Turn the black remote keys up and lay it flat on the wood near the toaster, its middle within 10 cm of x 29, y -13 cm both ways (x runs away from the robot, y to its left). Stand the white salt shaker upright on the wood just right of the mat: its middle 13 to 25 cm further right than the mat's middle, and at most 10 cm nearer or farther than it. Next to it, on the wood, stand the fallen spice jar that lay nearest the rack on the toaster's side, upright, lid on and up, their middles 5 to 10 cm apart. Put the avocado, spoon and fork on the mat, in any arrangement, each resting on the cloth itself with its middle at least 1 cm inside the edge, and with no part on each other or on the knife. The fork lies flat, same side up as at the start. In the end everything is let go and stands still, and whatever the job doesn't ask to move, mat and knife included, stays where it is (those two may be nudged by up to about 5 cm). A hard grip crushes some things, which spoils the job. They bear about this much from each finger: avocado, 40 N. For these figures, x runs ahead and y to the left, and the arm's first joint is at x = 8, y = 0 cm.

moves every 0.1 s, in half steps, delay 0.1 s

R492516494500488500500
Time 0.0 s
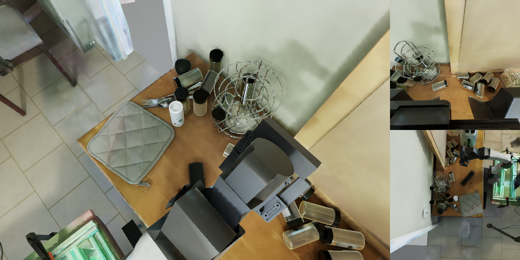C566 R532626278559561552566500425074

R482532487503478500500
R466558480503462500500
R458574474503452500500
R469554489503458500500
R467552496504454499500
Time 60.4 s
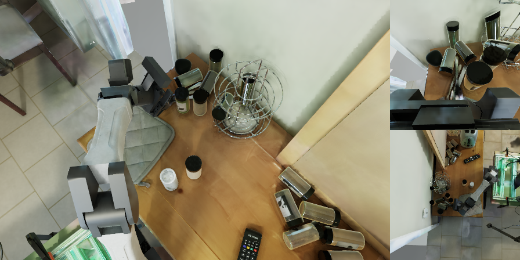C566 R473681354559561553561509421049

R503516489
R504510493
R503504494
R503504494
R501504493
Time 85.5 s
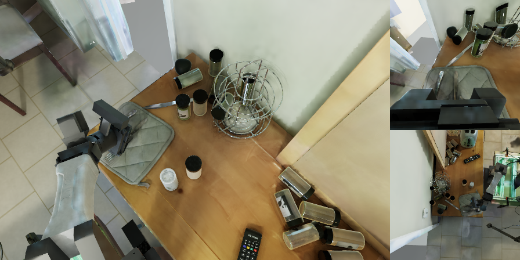C566 R448682325542558570583508444026

R532426527496496487494
R552426544493494482494
R570446548487492476500
R562480529483496477500
R559500531477492474494
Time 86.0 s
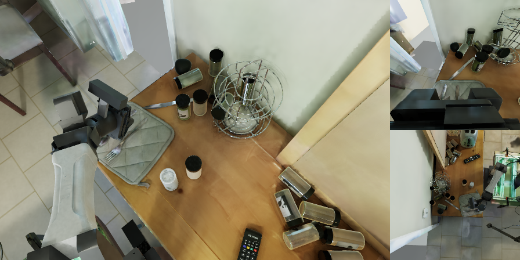C566 R454667332543553573585505447020

R558512536472490472494
R566504550473488470500
R559502540479492476500
R561496538480492477495
R559496543477488474495
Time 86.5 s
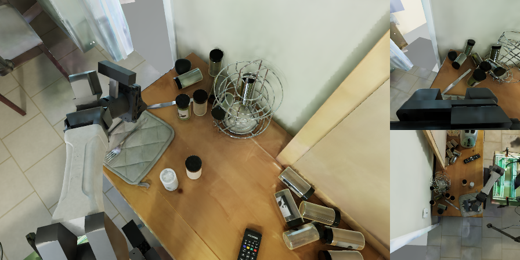C566 R464663341546553571587489452012

R565494557476486473500
R558504541480490477505
R561506538477492477500
R563508538476490476500
R570502554475488474500
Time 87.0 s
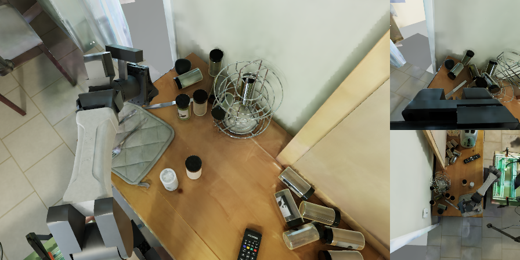C566 R473657350548552571588475459008

R562510537479492479500
R569516530476494479493
R575522527473492476493
R585520537472492474500
R572524524475496480500
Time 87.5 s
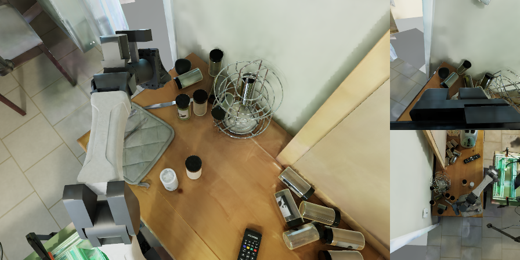C566 R484653359550550570586461466000

R576528520475496480500
R578530522473496479500
R589530530472496477500
R600542530473498479500
R600554522473498481500
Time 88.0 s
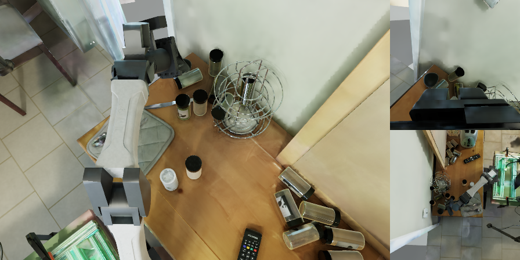C566 R496652365554550568582450472000

R579556512475498486500
R562558512480498491500
R548556514486498494500
R542554514490498496500
R537544514494500497500
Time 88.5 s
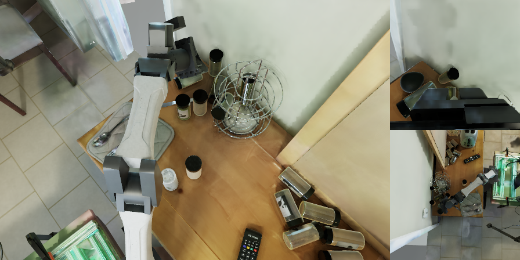C566 R510657369557552564578441478000

R538542513
R537544511
R534548511
R534552511494502500500
R532552510492502500500
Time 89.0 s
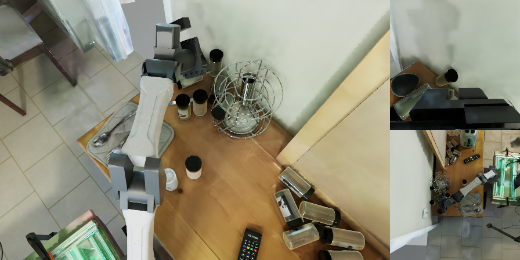C566 R513659370557551565577440479000

R532550510494502500500
R532546507494504500500
R528538506
R524536504
R520534506
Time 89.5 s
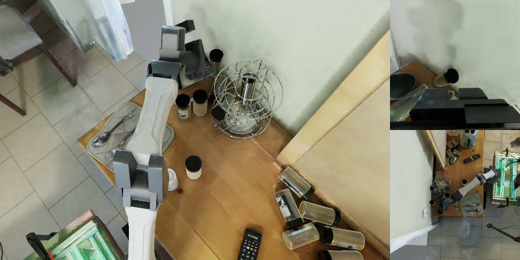C566 R516662371557552564578440479000

R520530506
R520530506
R520530503
R517530500
R513520499
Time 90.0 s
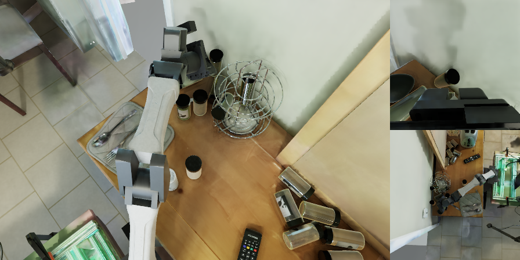C566 R517664372557552564577440479000

R506508500
hold
R499492501
R499492501
R499492501
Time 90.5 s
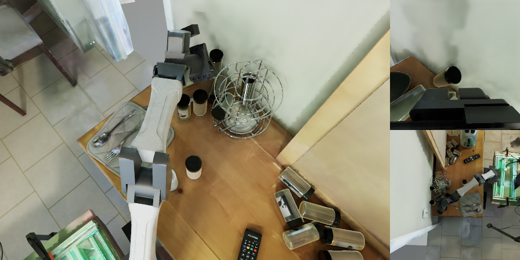C566 R518666372558553562577440480000

R497496500
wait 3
R510504504
R521510510
R528518511
R535528504
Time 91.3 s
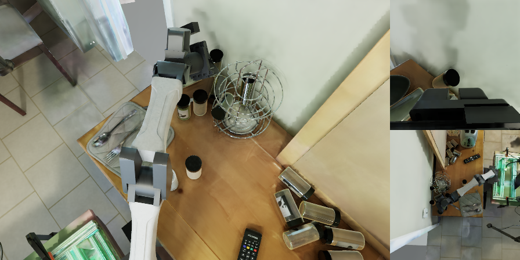C566 R519665373558551563577440478000

R528530497
R523526497
R514522497
R511526497
R510530493
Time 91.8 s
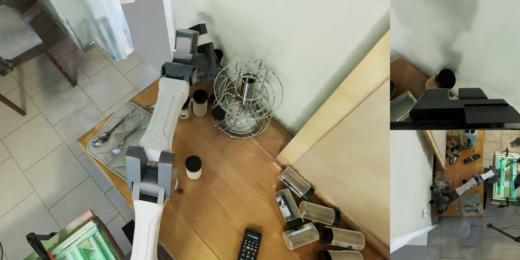C566 R524668373559551562576439478000

R511522492
R513512493
R506514492
R500514492
R496508493
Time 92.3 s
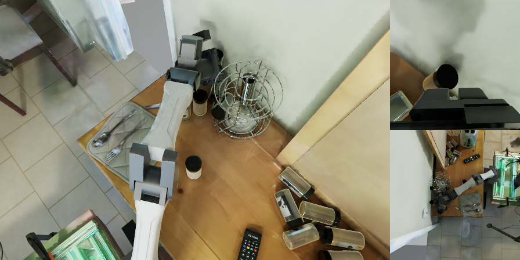C566 R527672372560551561575438478000

R493502493
R493502493499496504500
R492502491499496504500
R492504491499496504500
R492502491497496506500
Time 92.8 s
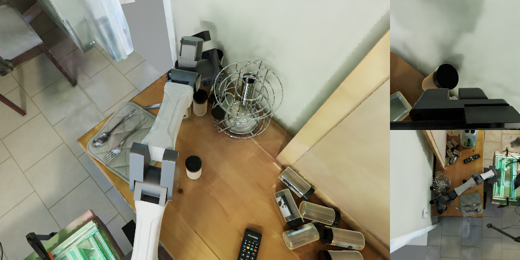C566 R527673373560550562575438477000

R493502493497496506500
R494502494
R496502493
R499502493
R501502493
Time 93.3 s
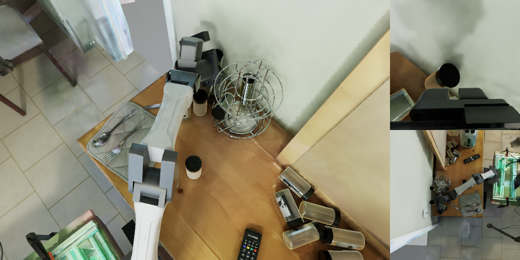C566 R526673372558552563577439480000

R503502494
R501502496
hold
hold
hold
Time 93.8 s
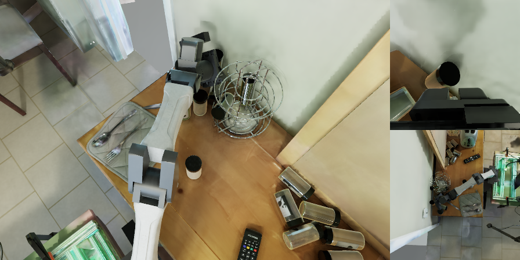C566 R526673372557553563577440480000

R493498501
R484496504
R477494506
R472492506
R476492504
R470490507
R467488507
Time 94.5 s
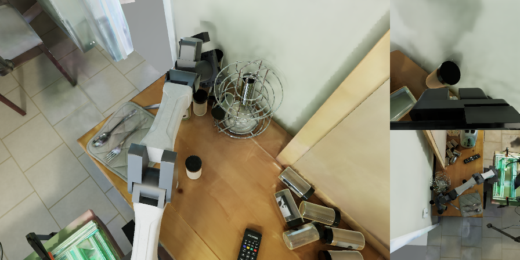C566 R525673371558553562577440479000

R467488507
R467488510
R465488513
R466486514
R472486514
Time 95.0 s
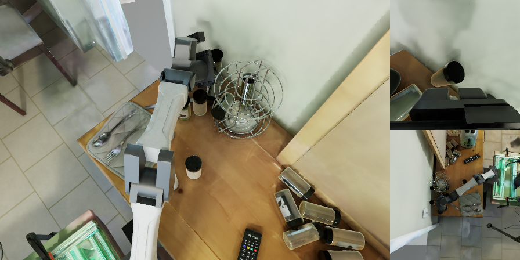C566 R522673371558554561577440480000

R477486514
R483486514
R489486514
R490486516506500497500
R496488513506500497500
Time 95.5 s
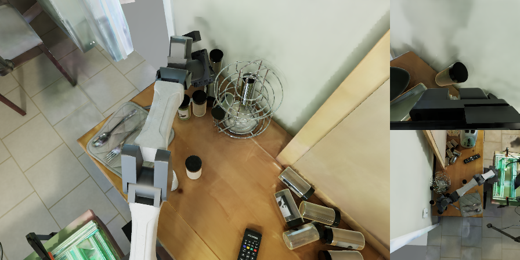C566 R519672372557554562578440481000

R501496507
R507510501
R508510500
R507510501
R507512501
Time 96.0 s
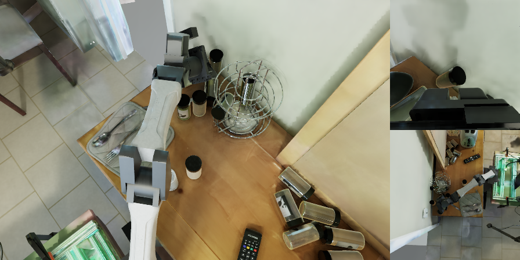C566 R518669373557552563577440479000

R506512500
R503514500
R501514499
R500512497
R500510497
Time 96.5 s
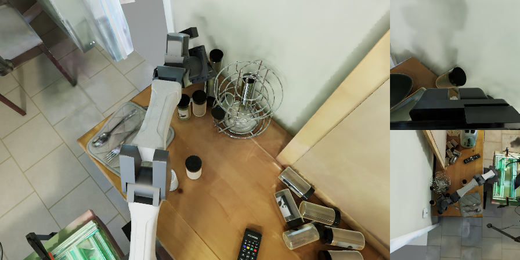C566 R518670373558552563577440479000

R499504499
hold
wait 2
R490492493497500503514
R480484486497498506508
R473476479497496508513
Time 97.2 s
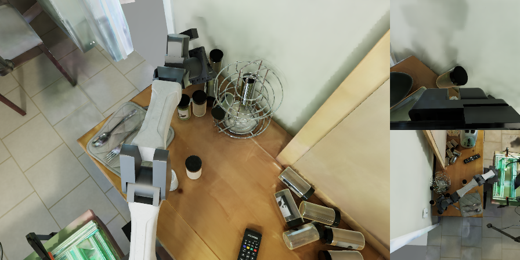C566 R518671373558552563577440479007

R465468473496494513500
R462458473499492518518
R461462474497488523510
R465468479496486527517
R469476480496486530510
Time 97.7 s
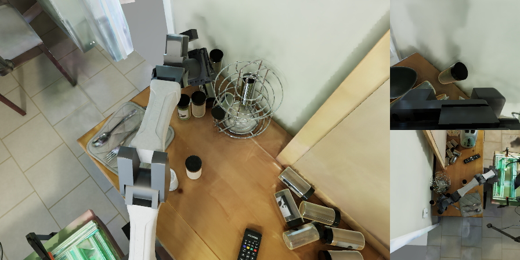C566 R516670370554557562580443482026

R473478481496486533518
R476484482496484533510
R483492486494486531512
R486500489494488528500
R486502494496490521500
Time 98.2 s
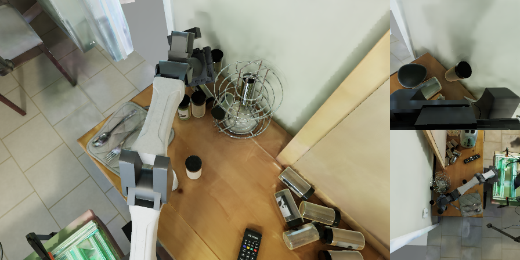C566 R513669369540566564589456489049

R487512499497494517500
R492518500496496513500
R494520503496496513500
R494522503494496511500
R494518497496496510500
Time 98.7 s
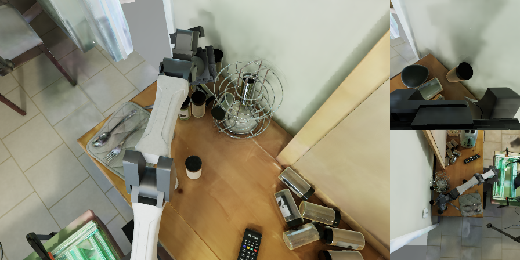C566 R513670370535568565591460491050

R493510493496498510500
R493506490496498507500
R493504490496498507500
R493504490496498507500
R493504490496498507500
